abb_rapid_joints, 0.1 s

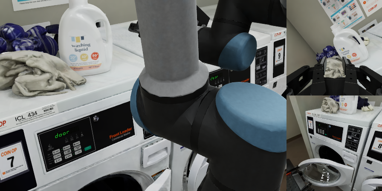R joints -249 -103 143 -16 7 -169, 422 -38 576, 97 25 -5, 18 -81 -56, 34. Camera -271 348 797, 77 -44 -46, -50 -87 0
MoveAbsJ [-248.7,-103.5,143.4,-16.3,7.3,-169.1], vmax, fine, tool0;
g_MoveTo 33.8;

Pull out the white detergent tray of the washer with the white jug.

MoveAbsJ [-246.7,-100.0,140.1,-0.4,12.7,-185.4], vmax, fine, tool0;
